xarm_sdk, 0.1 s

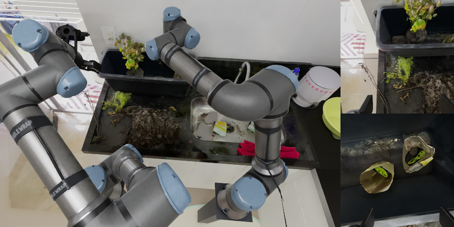R 613 40 245, 0 0 -100, -15 -99 0, 87. L 372 359 443, 50 2 -86, -2 -100 -3, 87. Camera -159 -3 993, 54 3 -84, 7 -100 1
right.set_servo_cartesian([612.8, 40.2, 244.9, -179.8, -0.1, -8.5])
right.set_gripper_position(846)
left.set_servo_cartesian([371.9, 358.6, 442.8, -178.0, -30.2, -2.0])
left.set_gripper_position(849)

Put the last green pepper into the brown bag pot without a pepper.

right.set_servo_cartesian([580.3, 51.3, 268.5, -179.9, 0.0, 0.0])
right.set_gripper_position(850)
left.set_gripper_position(850)
